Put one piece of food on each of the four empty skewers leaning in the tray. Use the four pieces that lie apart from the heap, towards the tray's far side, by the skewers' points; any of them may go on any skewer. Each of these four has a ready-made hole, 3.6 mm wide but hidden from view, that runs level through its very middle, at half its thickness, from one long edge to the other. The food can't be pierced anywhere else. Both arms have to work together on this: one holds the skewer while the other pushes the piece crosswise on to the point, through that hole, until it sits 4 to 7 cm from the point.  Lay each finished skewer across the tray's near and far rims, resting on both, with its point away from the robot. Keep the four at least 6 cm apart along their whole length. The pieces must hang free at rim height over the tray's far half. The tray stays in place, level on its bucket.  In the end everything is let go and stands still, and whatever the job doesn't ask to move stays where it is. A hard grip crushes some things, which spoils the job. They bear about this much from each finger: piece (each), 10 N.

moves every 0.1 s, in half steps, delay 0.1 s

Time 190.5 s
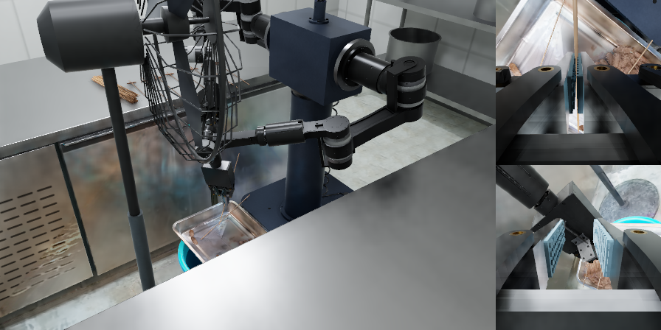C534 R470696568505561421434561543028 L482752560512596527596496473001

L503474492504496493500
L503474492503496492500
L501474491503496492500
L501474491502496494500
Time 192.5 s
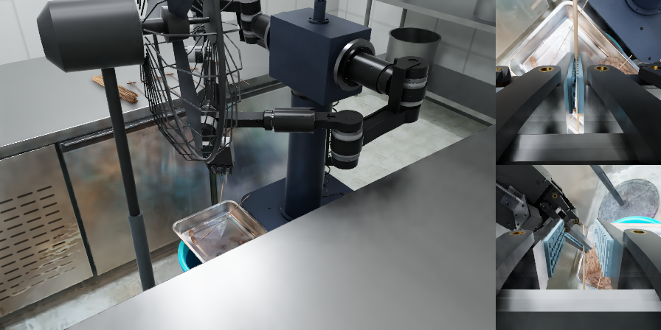C534 R470696568505561421434561543028 L481724555506594534599498487001

L489474502497496519500
L491474503495496521500
L491476503495494521500
L488476504495496521500
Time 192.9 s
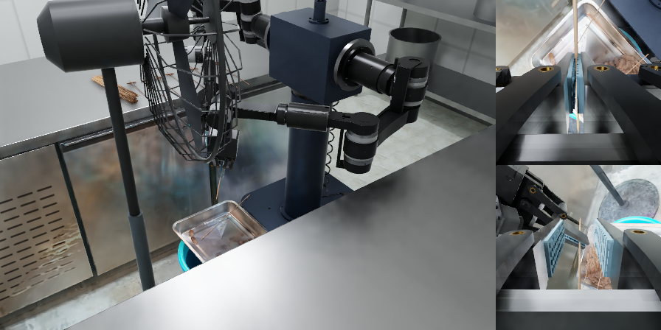C534 R470696568505561421434561543028 L479718556491595531599512491001

L486476503497498519500
L488478504498496518500
L486480503495496514500
L484478502498498511500
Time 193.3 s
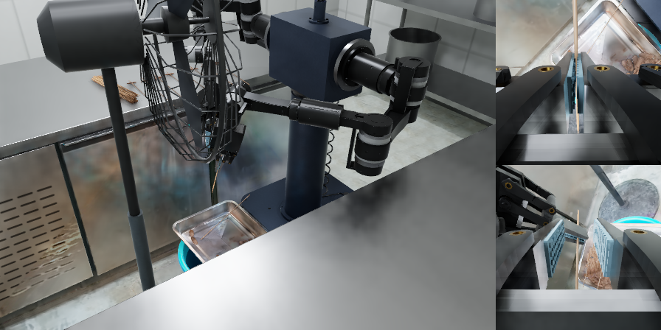C534 R470696568505561421434561543028 L475713557475593528596527494001

L484478502499500509500
L483480500
L481480499
L481480499
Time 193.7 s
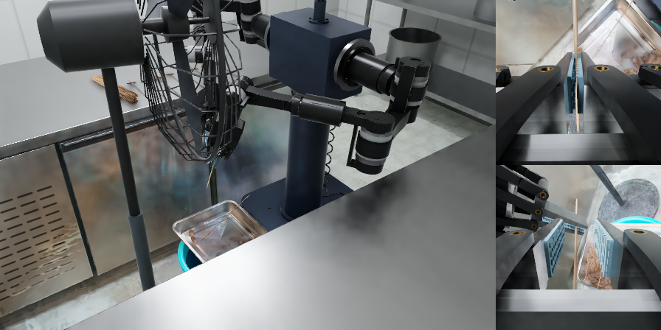C534 R470696568505561421434561543028 L471708557470592526594533494001

L481480499
L481480499
L483482500
L490490500
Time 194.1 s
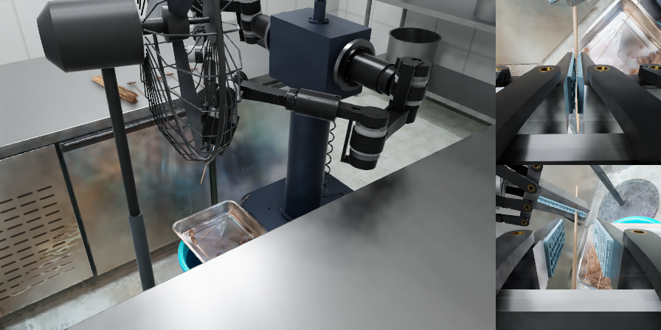C534 R470696568505561421434561543028 L467704557470592526594533494001

hold
hold
hold
R500500500500500500493 L500500500
R500500500500500500493 L499502502
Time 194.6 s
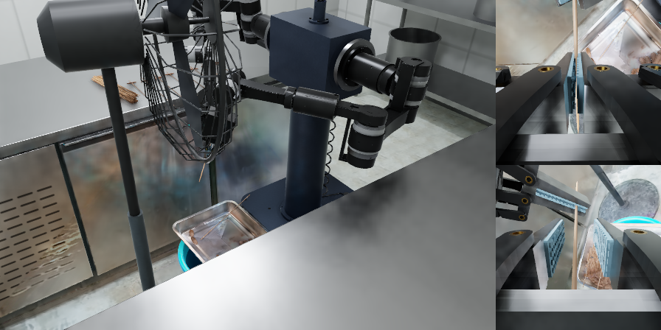C534 R470696568505561421434561543027 L466703557470592526594533494001

R500500500500500500486 L496504502
R500500500500500500488 L497502501
R500500500500500500489
R499500502500500500494
